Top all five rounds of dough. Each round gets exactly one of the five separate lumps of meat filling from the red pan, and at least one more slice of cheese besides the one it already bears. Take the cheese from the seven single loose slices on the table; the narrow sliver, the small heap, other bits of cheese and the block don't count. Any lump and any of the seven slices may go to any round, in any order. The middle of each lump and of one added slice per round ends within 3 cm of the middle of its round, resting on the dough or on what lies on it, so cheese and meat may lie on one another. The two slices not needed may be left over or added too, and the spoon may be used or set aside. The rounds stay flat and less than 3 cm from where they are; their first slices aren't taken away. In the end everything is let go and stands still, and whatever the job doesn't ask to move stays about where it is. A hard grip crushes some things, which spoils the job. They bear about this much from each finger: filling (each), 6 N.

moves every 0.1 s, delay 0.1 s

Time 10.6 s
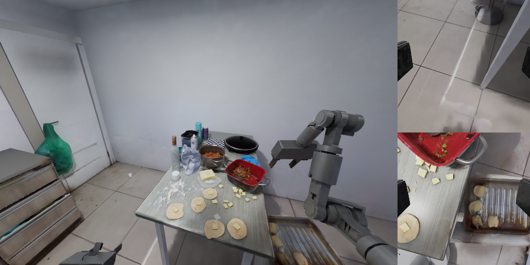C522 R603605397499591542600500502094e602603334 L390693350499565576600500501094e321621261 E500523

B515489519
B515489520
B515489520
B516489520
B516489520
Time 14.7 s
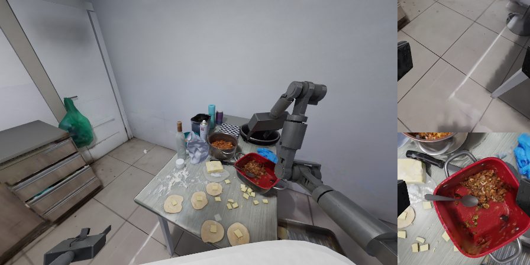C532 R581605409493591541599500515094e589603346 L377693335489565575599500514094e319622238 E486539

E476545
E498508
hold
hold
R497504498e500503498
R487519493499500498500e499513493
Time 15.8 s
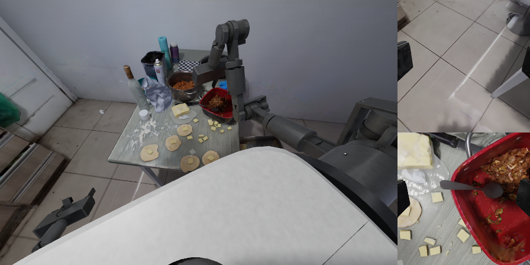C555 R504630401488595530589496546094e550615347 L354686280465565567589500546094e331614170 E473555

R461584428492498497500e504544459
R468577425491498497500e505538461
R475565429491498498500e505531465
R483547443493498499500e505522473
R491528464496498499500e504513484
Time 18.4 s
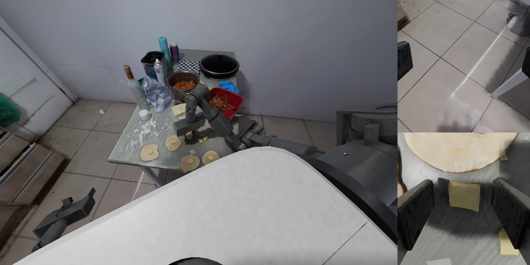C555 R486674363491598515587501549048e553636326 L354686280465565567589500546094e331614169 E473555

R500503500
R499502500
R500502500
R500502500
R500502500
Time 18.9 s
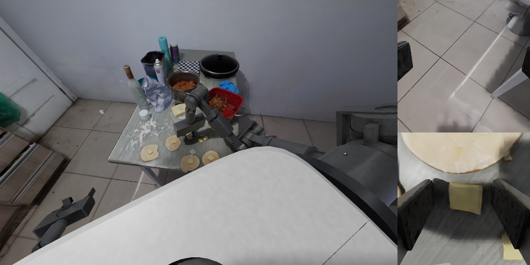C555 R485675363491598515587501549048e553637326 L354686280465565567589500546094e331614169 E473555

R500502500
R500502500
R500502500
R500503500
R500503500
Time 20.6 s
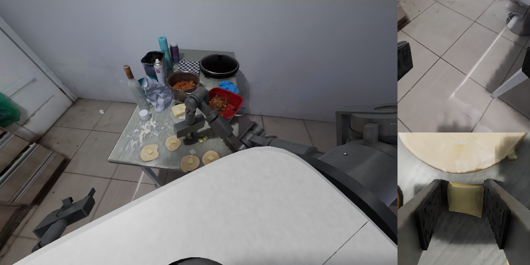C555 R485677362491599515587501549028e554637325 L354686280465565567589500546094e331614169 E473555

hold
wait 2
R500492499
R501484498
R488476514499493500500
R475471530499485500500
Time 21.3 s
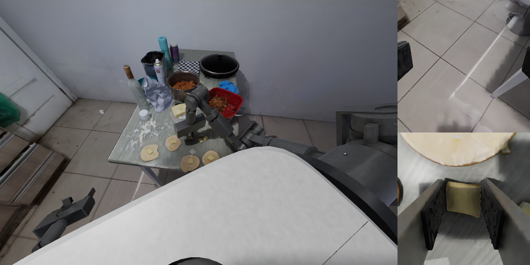C555 R483671365492599513583500556028e550631331 L354686280465565567589500546094e331614169 E473555

R471467535500483501500
R472466535500483501500
R472466536500484501500
R472467535499484500500
R483480520500491500500
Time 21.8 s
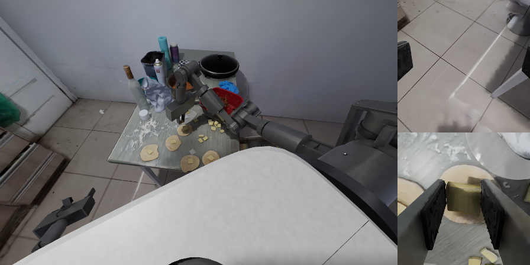C555 R470655383488599508563502577028e542617343 L354686280465565567589500546094e331614169 E473555

R495492506e493495499
Re497502495
hold
hold
hold
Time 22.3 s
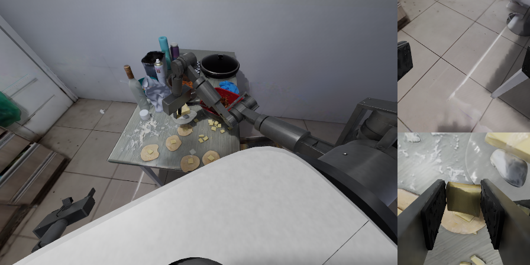C555 R468653385487599509562501578028e536612341 L354686280465565567589500546094e331614170 E473555

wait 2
R490505487500494500500e494503493
R466519453500481499500e479511473
R443531416500468499500e464518450
R434531394500463500500e460519437
R441523395500466502500e465515438
R462512427500477502500e478509456
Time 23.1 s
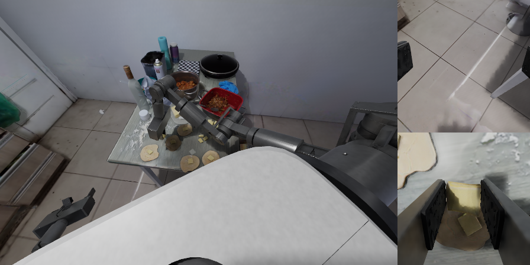C555 R440666339483599500509501600028e524618324 L354686280465565567589500546094e331614169 E473555

R486504470500491501500e492503482
R498500494
hold
hold
hold
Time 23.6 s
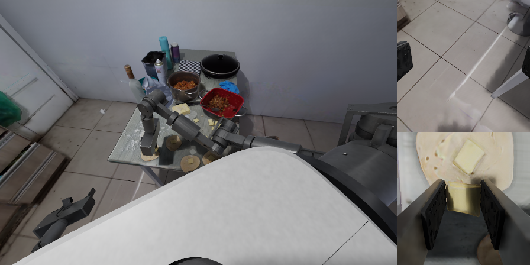C555 R439668334483599500504501600028e520619315 L354686280465565567589500546094e331614169 E473555

R496501501
R492503502
R490503502
R491503502
R491504502
R491504502
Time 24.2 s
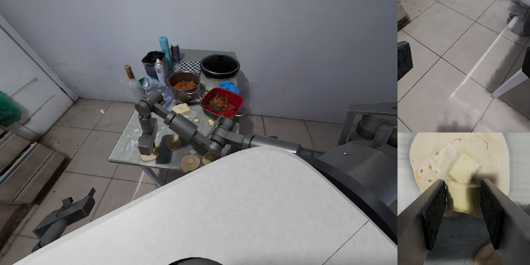C555 R434670336483599500505501600028e518617316 L354686280465565567589500546094e331614169 E473555

R492505502e497493506
R493506502e498493506
R495507502
R496508501
R498507500
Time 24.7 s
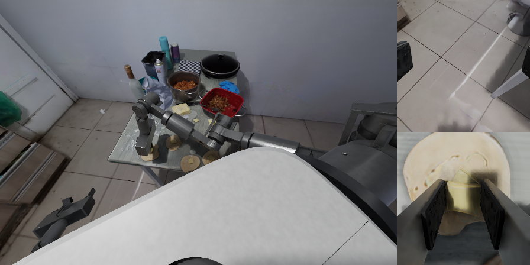C555 R431673337483599500505501600028e517615317 L354686280465565567589500546094e331614169 E473555

R499504500
R500502500500500500516
R500500500500500500516
hold
hold
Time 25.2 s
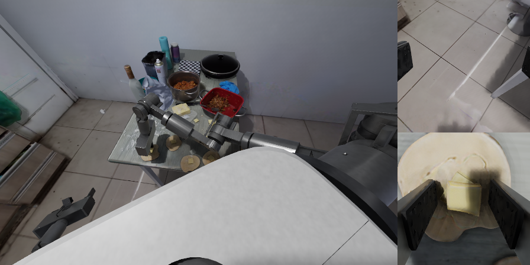C555 R431674337483598500505501600044e517614317 L354686280465565567589500546094e331614169 E473555

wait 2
R500492500
R500485500
R515477513503494496500
R529470526505487493500
R519482518503492496500
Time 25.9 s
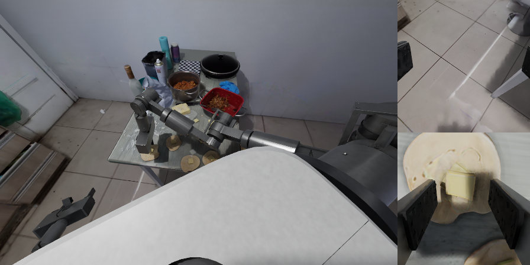C555 R436665341488599502494497600044e516612320 L354686280465565567589500546094e331614169 E473555

R505495506
hold
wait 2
R502501503e501500501
R509502512501498499500e504501504
R518504524502494497500e508502509
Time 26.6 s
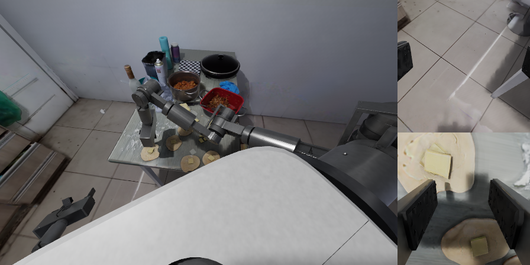C555 R439664346489599504491495599044e519611325 L354686280465565567589500546094e331614169 E473555

R527505535502492496500e512502514
R535506542502491495500e516503517
R542507547503490494500e519504519
R548507550502489493500e522504520
R553506550501489493500e524504521
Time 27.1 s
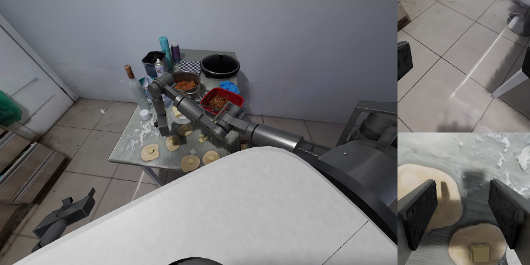C555 R458667368498600507471493595044e527613333 L354686280465565567589500546094e331614169 E473555

R555505548501489493500e525504520
R555504544501489493500e525503518
R553503539500490493500e524503517
R548502533499492494500e521501515
R541501527499493495500e518501512
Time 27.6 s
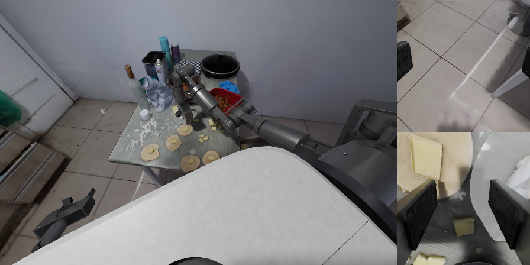C555 R486669391509599508451498587044e538614342 L354686280465565567589500546094e331614169 E473555

R531501519499495497500e514501508
R519500511499497498500e508501504
R507500504e503500502
hold
hold
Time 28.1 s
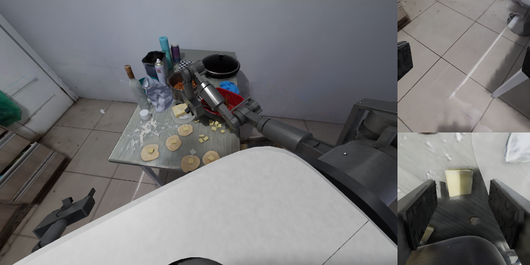C555 R495669396512599507446501584044e543615345 L354686280465565567589500546094e331614169 E473555

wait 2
R501505499501499500500
R502510498501498500500
R503512498500497500500
R502512499500496500500
R502510500
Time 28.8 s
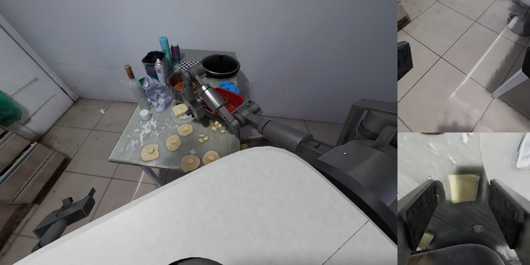C555 R496674395512599508443500582044e544617343 L354686280465565567589500546094e331614169 E473555

R501509500
R501507500e496503494
R501505500e496503494
R500502500500501500478
R499500500500500500478
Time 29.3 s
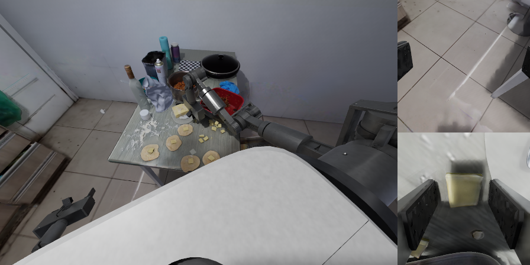C555 R496677396512599508442500582029e544619342 L354686280465565567589500546094e331614169 E473555

R500500500500500500492
R500500500500500500495
R500500500500500500495
R500500500500500500495
R499492500500500500505
R498485499
R499466499500492500500
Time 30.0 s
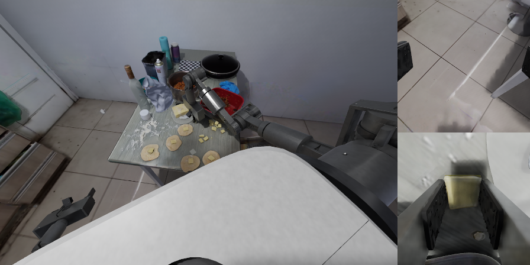C555 R497675395512599507442501582027e544618342 L354686280465565567589500546094e331614169 E473555

R500450500500485500500
R500469501500491500500
R500492501
hold
hold
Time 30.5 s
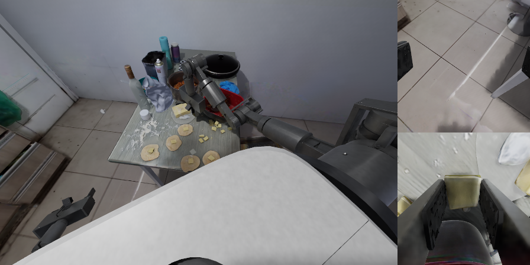C555 R495661396510599510432499573027e542615344 L354686280465565567589500546094e331614170 E473555

hold
R485506486500493500500e495504493
R459516460500479500500e486511481
R455517453499476500500e485512478
R478508476499488500500e492506489
R496502495
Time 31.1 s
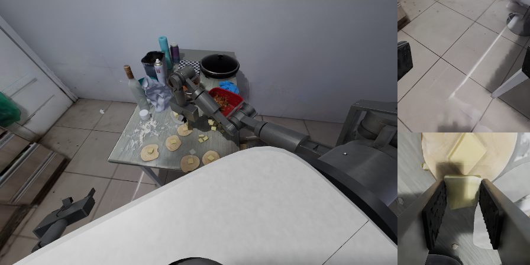C555 R482668380509599510416502553027e539618339 L354686280465565567589500546094e331614169 E473555

hold
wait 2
R497501498
R495504496
R494505495
R494506495
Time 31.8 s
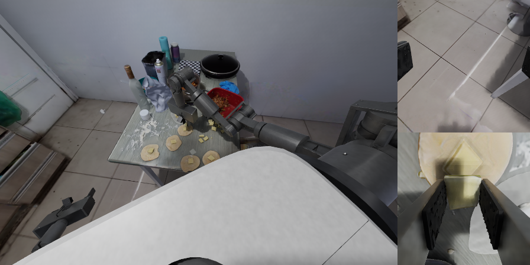C555 R480668380508599511416501554027e537619337 L354686280465565567589500546094e331614169 E473555

R494507495
R495507496e495505490
R497508497e496506490
R498509497
R499507498
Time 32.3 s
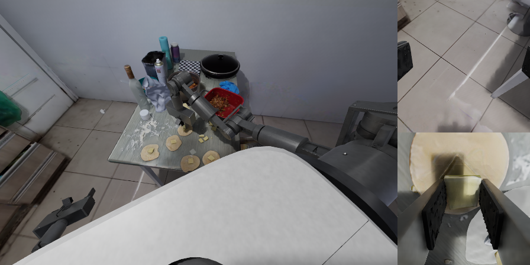C555 R479672378508599511416501554027e536620335 L354686280465565567589500546094e331614169 E473555

R500504500
R500502500501500500514
R500500500501500500510
hold
hold
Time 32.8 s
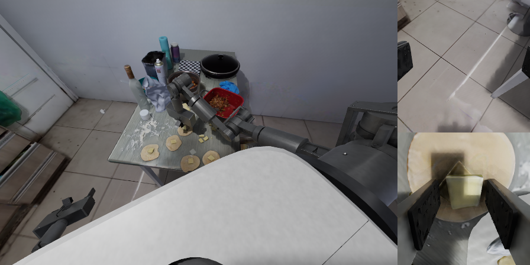C555 R479674378508599511416501554038e536621334 L354686280465565567589500546094e331614169 E473555

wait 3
R500492500
R500485499
R517477494500493501507
R535471488501485502507
R543470486503484500500
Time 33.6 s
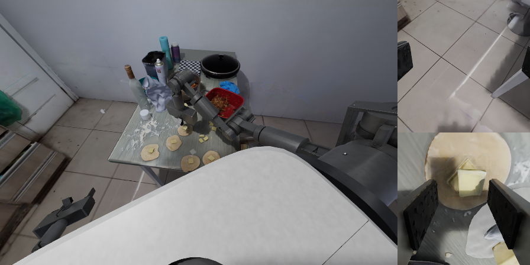C555 R488662375504599514409498541044e541622336 L354686280465565567589500546094e331614170 E473555

R543471486504484499500
R525485493502491499500
R508497500
R501500500
hold
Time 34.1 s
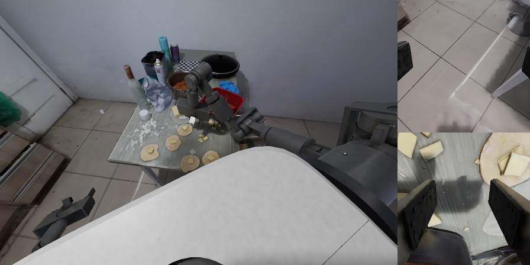C555 R497656372504598517405498531044e555629338 L354686280465565567589500546094e331614169 E473555

hold
R516509505500499500500e515508499
R554527513501496499500e550525496
R583538515502493497500e577533490
R572530510502494497500e565525490
R533513504e530510494
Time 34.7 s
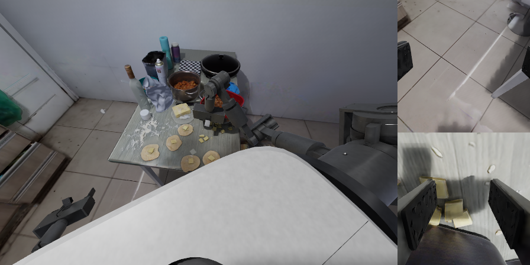C555 R524669377506598519403501523044e570635336 L354686280465565567589500546094e331614170 E473555

R507502501
hold
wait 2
R498505501500499500506
R496510503500497500506
R497512503500497500500
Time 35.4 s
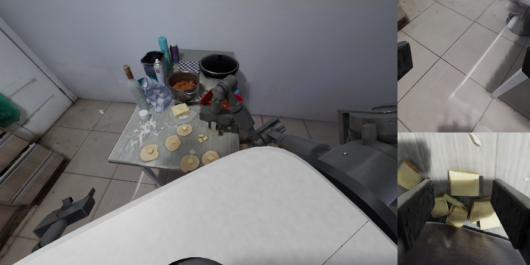C555 R524671378504598520402500520050e577638334 L354686280465565567589500546094e331614169 E473555

R498512502500497500500
R500510502
R500509502
R500507501
R501504500
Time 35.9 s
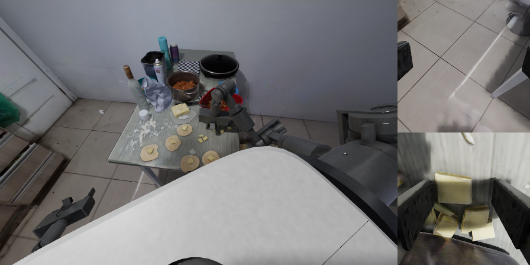C555 R523676379503598520401499517050e578639333 L354686280465565567589500546094e331614169 E473555

R501501500500500499477
R500500500500500499477
R499500500500500500492
hold
hold
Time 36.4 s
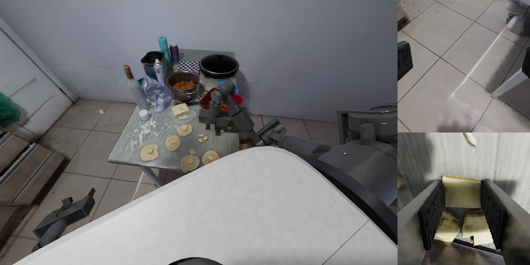C555 R523677379504598520401500517030e576639333 L354686280465565567589500546094e331614169 E473555

hold
R500492499500500500507
R500485497
R489477481496503501500
R479471467492506502500
R485482479495503502500
R495495495
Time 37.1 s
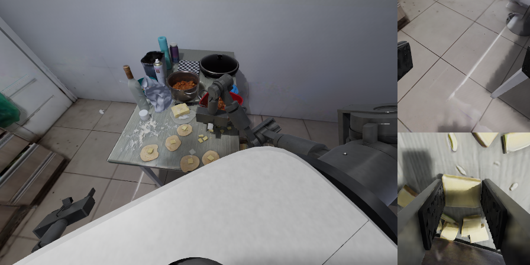C555 R517666370503599513402500521030e570637334 L354686280465565567589500546094e331614169 E473555

hold
hold
hold
R495500494e496499499
R481500479e488500496
R466501460e479500493
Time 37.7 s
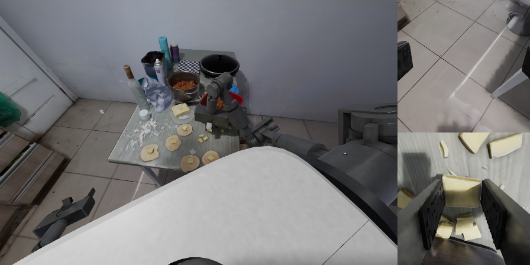C555 R515667367504599513403500523030e566636333 L354686280465565567589500546094e331614169 E473555

R457500444499499500500e472499490
R456499436e468498487
R461499434e469498486
R470498439e473498486
R479498451e478498488
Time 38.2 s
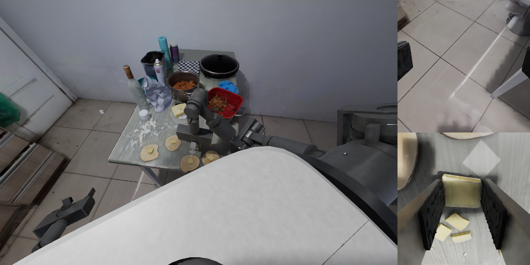C555 R494667331504599512403501523030e553636327 L354686280465565567589500546094e331614169 E473555

R488499470501499500500e487498493
R496500489e495499498
R499500498
hold
hold
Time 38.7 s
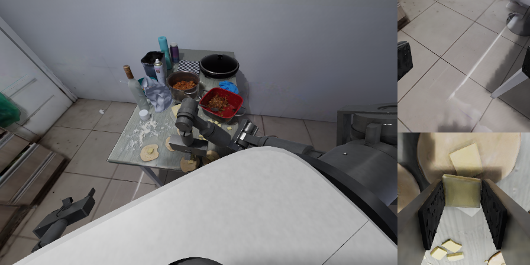C555 R492667326503599513403501522030e548636324 L354686280465565567589500546094e331614169 E473555

hold
R498502496
R497504493
R497505492
R496505492
R496506492
R497507493e500500500
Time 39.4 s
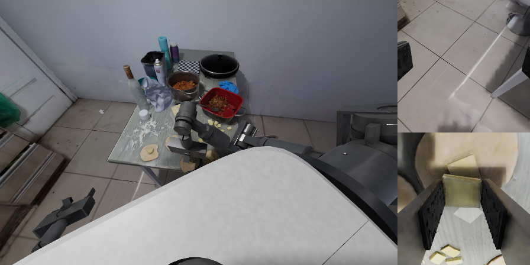C555 R490669323503599513402500522030e548637323 L354686280465565567589500546094e331614169 E473555

R498509495e502500502
R499509497
R499507498
R500504499
R500502500500499500514
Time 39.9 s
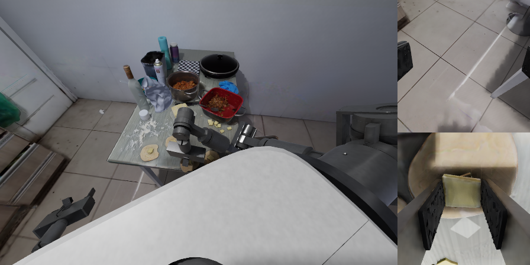C555 R489673320503599513402500522035e548637322 L354686280465565567589500546094e331614169 E473555

R500500500500499500510
hold
hold
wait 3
R500492500
R500485501
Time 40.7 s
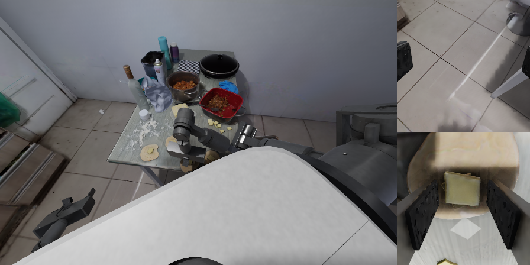C555 R490673320504599513402501521041e548637323 L354686280465565567589500546094e331614169 E473555

R506477518498508501512
R514471535497515502512
R509482524498509501500e504489519
R502496506e502495509
hold
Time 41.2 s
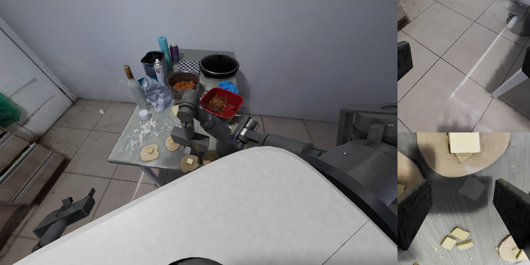C555 R493662330503599510406500534052e548633329 L354686280465565567589500546094e331614169 E473555

hold
hold
R501501507499505501500e503501500
R505504526496518503500e511504501
R513510546494531505500e520506503
R522514556493536505500e525507503
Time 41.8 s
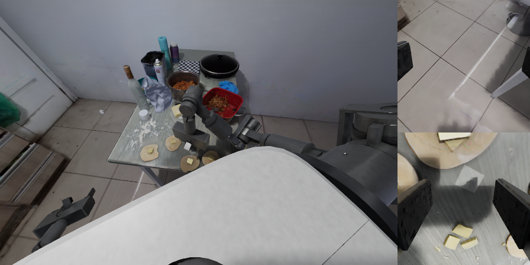C555 R496665343500600503421498562052e553634330 L354686280465565567589500546094e331614169 E473555

R527515553493533504500e523506503
R522511535496522502500e516504502
R510505513498508500500e506501501
R501501502
hold
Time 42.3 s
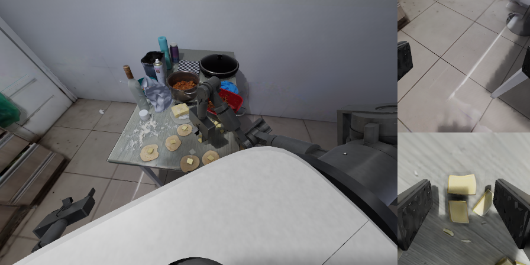C555 R503669356498600497441501581052e560636330 L354686280465565567589500546094e331614169 E473555

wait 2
R500505499500497500494
R499510498501494500494
R500512498500493500500
R500511498500493500500
R500510499500497500500
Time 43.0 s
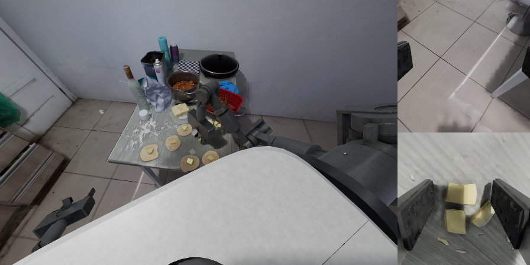C555 R502673355497600498433500574048e561637330 L354686280465565567589500546094e331614169 E473555

R500510500
R500507500
R500504500
R500502500500499500478
R500500500500499500478
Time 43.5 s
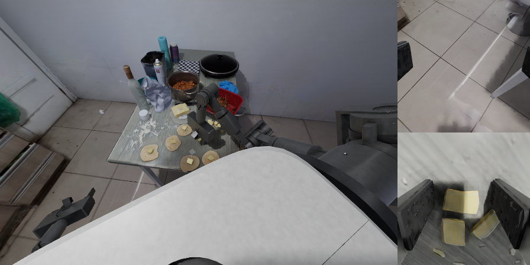C555 R502677355497600497432500574033e562638329 L354686280465565567589500546094e331614169 E473555

R500500500500500500492
hold
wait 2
R500492500500500500506
R500485500
R507476482501508502500
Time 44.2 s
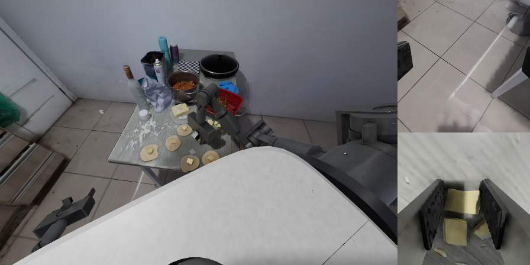C555 R503675354499600497432502573030e562639327 L354686280465565567589500546094e331614169 E473555

R514470465501515503500
R515470459500516503500
R515470457500516502500
R508483476500509501500
R502496494
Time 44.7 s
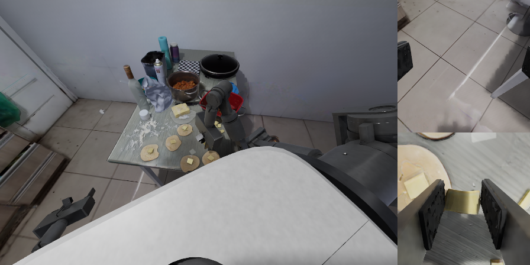C555 R509660336493600500453497588030e559641322 L354686280465565567589500546094e331614169 E473555

hold
Re502499504
Re502498504
hold
hold
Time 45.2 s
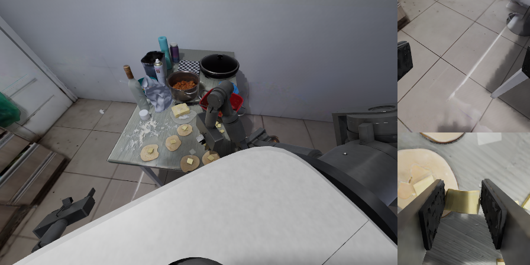C555 R509660336493600499454498589030e560641322 L354686280465565567589500546094e331614169 E473555

R501501500e503499503
R503502500501502500500e510499508
R507503499502504500500e519499513
R511506496502505500500e527498517
R516508492501506500500e532498518
